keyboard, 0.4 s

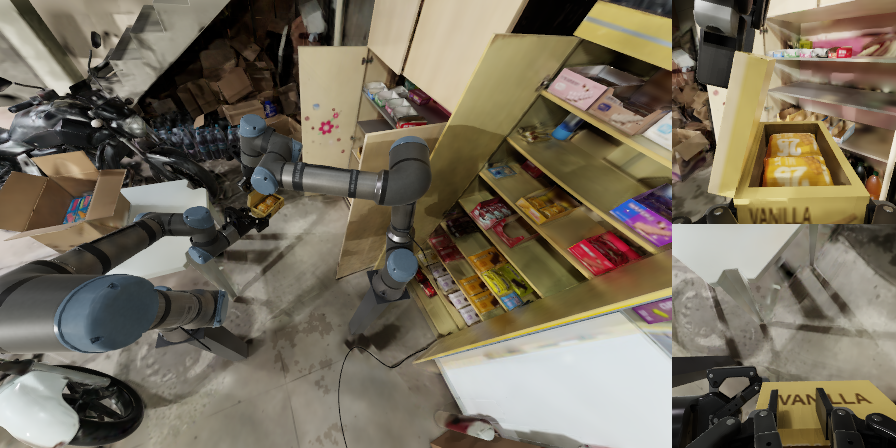R -278 687 665, -22 97 8, 50 4 87, 35. L -243 783 634, 49 22 84, 87 0 -50, 79. Camera 1188, 8 80 60, 100 -10 0

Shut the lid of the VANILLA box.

R> d16 f7 s10 L> x18
